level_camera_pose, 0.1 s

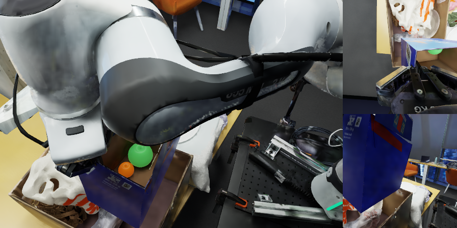R -149 448 239, -7 100 4, 46 0 89, 7. Camera 1010, 0 78 63, 100 0 0
R463612310493600504546500589007

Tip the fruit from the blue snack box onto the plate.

R465609309493600502545501589000
